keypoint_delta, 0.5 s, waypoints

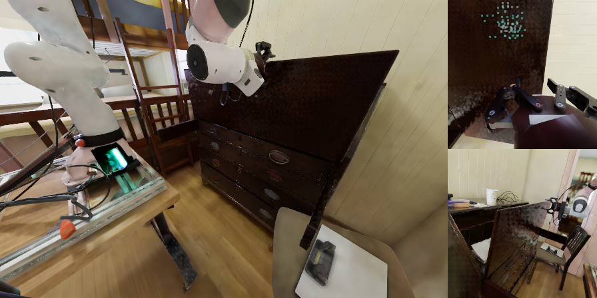R 183 -19 597, 71 3 70, 2 -100 2, 74. Camera 290, -1 49 87, 100 2 0

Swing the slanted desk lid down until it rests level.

R473455473487530489505541508
